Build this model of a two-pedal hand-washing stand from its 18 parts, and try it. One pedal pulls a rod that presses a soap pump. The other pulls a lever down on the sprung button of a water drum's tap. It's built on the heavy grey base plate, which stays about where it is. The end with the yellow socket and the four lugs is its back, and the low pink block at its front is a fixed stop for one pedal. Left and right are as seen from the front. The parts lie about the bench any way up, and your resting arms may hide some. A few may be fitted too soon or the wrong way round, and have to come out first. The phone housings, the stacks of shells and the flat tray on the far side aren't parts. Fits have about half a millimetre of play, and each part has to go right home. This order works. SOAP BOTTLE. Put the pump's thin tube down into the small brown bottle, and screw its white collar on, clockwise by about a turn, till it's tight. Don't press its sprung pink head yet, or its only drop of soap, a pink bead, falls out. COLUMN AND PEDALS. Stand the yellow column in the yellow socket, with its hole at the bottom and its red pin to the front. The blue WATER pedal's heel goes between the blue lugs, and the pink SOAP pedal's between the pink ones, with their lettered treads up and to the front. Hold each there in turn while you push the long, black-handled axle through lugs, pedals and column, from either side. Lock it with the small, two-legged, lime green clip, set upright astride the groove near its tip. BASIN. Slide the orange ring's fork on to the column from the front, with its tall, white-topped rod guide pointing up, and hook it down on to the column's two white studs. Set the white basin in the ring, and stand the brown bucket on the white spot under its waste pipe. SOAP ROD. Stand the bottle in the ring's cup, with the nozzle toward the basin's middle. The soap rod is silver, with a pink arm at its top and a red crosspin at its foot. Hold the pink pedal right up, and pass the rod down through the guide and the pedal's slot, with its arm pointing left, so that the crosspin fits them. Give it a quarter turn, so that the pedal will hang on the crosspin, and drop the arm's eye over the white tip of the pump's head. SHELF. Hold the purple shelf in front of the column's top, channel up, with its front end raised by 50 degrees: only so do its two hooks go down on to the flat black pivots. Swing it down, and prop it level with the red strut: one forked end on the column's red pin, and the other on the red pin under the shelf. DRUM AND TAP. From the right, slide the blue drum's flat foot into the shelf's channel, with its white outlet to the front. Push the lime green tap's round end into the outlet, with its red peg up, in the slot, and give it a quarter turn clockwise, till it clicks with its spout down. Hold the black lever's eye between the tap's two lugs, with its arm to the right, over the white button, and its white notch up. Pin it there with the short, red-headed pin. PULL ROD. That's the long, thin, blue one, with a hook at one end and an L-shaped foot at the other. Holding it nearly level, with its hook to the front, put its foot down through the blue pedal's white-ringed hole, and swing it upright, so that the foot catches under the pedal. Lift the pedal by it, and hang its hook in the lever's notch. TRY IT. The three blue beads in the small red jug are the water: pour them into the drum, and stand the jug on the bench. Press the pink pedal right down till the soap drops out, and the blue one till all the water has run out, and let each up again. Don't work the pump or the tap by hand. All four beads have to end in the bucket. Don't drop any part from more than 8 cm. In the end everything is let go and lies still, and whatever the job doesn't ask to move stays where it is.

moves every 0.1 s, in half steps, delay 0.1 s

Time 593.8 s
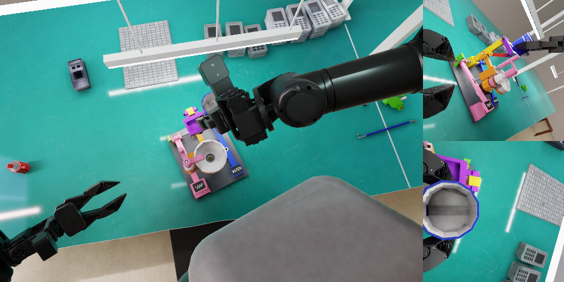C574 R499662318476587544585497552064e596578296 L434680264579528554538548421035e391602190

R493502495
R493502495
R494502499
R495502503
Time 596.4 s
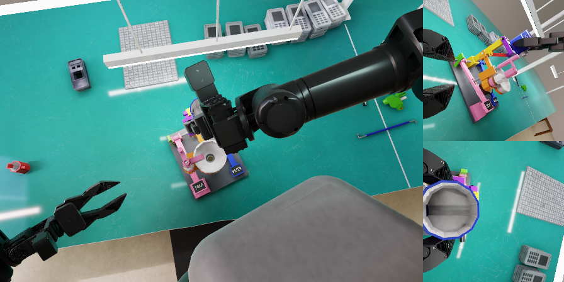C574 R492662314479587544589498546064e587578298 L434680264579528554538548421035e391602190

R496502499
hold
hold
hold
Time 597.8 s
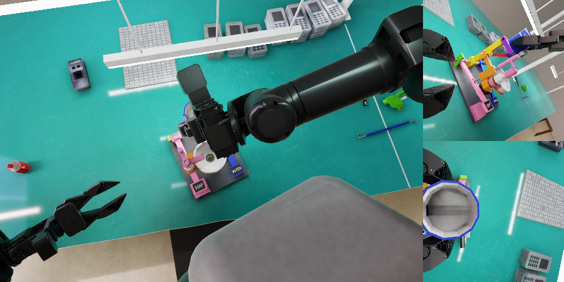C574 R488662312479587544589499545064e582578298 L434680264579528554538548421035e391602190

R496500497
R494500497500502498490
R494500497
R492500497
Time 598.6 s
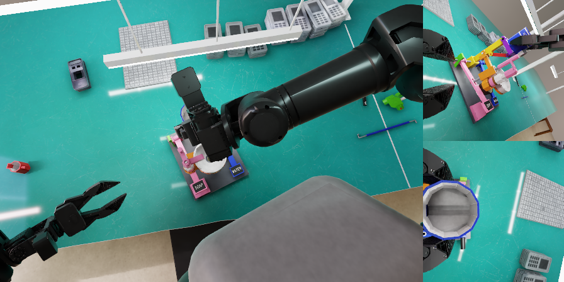C574 R486662311480587545590497544064e579577299 L434680264579528554538548421035e391602190

R496500499
hold
R496500497
R496500497
R496500497
R496500497
R496500497
R496500497
hold
R496500497
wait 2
R498500500
R500500500
R500500500500500500525
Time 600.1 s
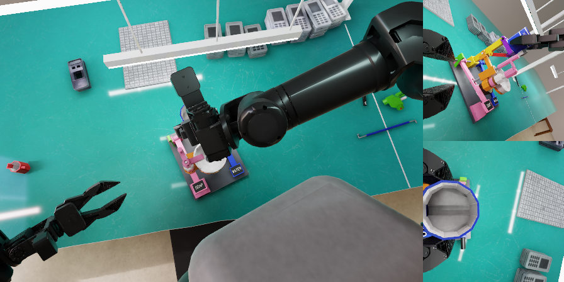C574 R486662311481587545590497544064e578575299 L434680264579528554538548421035e391602190

R500500500500500500525
R500500500500500500522
R500500500500500500511
R502500502
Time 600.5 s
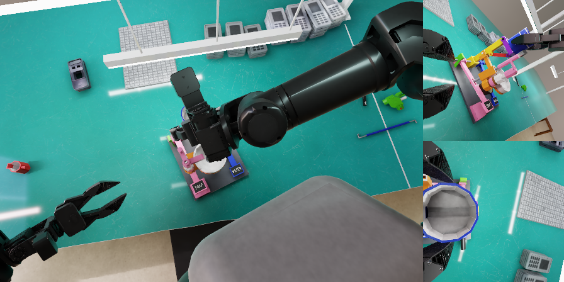C574 R485662311480587545590497544087e578575299 L434680264579528554538548421035e391602190

R502500502
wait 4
R503488494
R504478489
R503472484
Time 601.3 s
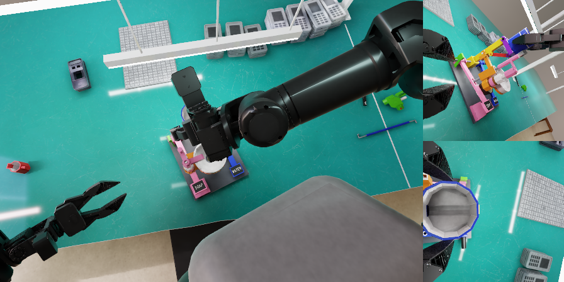C574 R486661311481587545590497544089e578574298 L434680264579528554538548421036e391602190

R502474486
R502474488e501472496
R502472486e499466494
R504470487
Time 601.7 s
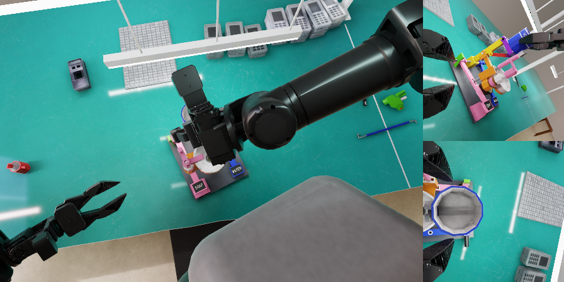C574 R487656308481587545590498544089e580571298 L434680264579528554538548421036e391602190

R504476487
R501486494
R499494496
R498498498
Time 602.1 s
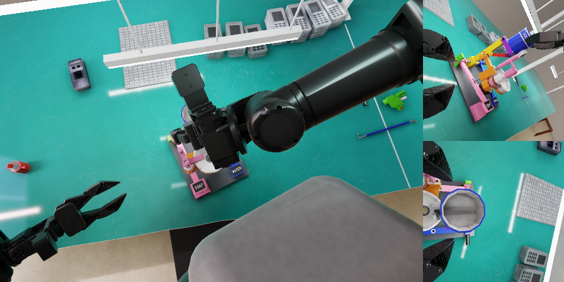C574 R488653306481587545590497544089e580568297 L434680264579528554538548421036e391602190

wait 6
R500498500502498500500e502500500
R500496502506488503500e516502499
R503492507509476506500e539504497
R511492508511468506500e558508494
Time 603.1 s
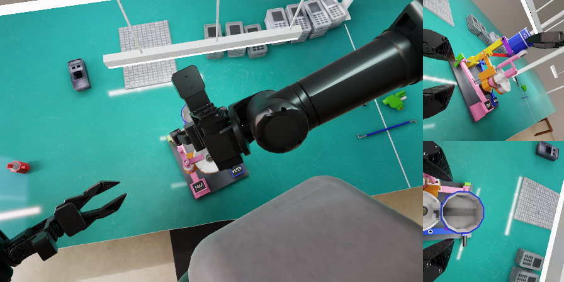C574 R487651307476586546587498550089e583568297 L434680264579528554538548421036e391602190

R521494506515462505500e571512490
R535500500518456501500e582514484
R552508495521454497500e589516477
R568516495522456492500e593518469
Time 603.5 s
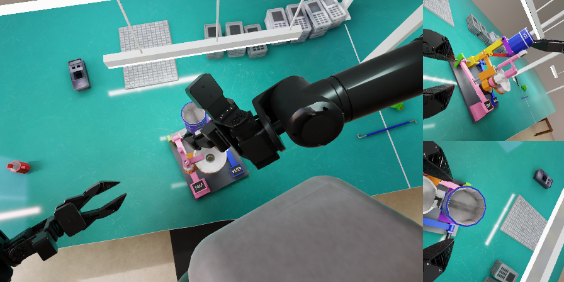C574 R490650307462580547571493570089e595569295 L434680264579528554538548421036e391602190

R582526496521458485500e589520465
R589530501519464483500e584520460
R597534505518472479500e577520456
R594534506516478478500e564518458
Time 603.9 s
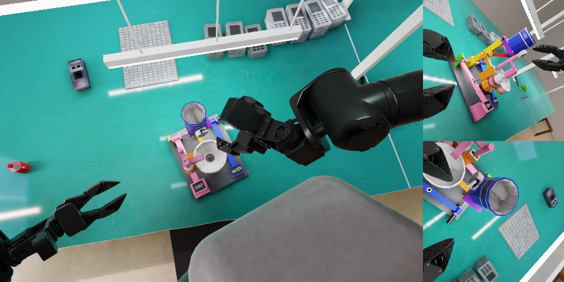C574 R508654308454576546542473587089e615573287 L434680264579528554538548421036e391602190

R584528508514482480500e553514462
R568522508511490484500e540512470
R540512505506496491500e521508483
R516508499e509504493
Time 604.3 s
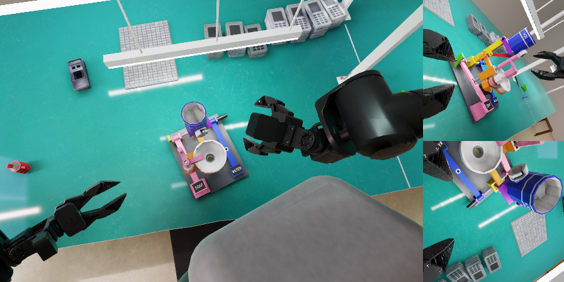C574 R523659310459577549528460587089e625576280 L434680264579528554538548421036e391602190

R506504499
R502504498
R502504498
R502504498
R502504498
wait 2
R506504511500502498500e500502500
R523518541503508496500e507512497
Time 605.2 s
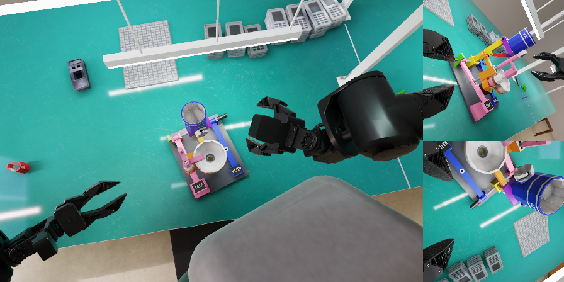C574 R525660310460578548527460587089e626577279 L434680264579528554538548421036e391602190

R550536584507518495500e514526490
R590558613510528492500e521536483
R634582629509534485500e526544476
R685606629508538477500e529548471
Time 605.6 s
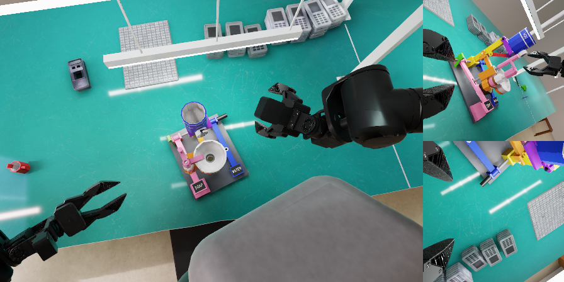C574 R538668328470576558536453580089e628582277 L434680264579528554538548421036e391602190

R734620615510540467500e530548465
R778626584507540457500e531546459
R809618545503538450500e530542454
R691568513499522469500e519522471
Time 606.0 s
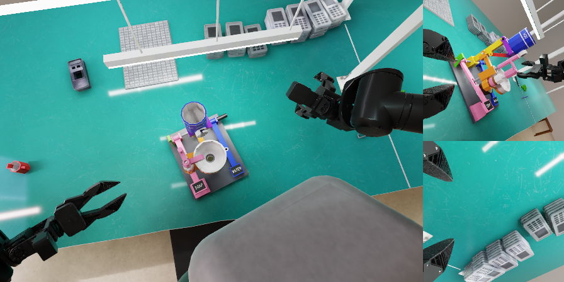C574 R587690350507574567541436565089e634591270 L434680264579528554538548421036e391602190

R694554495499518469500e519516471
R744548487502516456500e521518463
R699540474498518465500e517514471
R663526461495512471500e512510476
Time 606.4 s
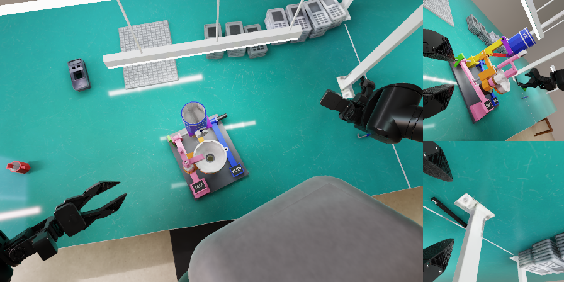C574 R631701349535568565531426560089e639595263 L434680264579528554538548421036e391602190

R676508469498508465500e513508474
R691504450494512462500e515506472
R612502463494508477500e509504483
R541500489499502492500e503502494
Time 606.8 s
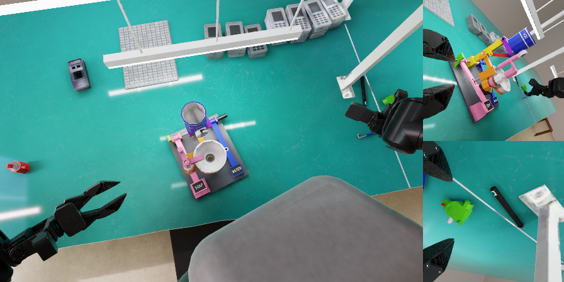C574 R663703342553559561517423561089e641596259 L434680264579528554538548421036e391602190

R508498501
hold
R504496503
R502498502
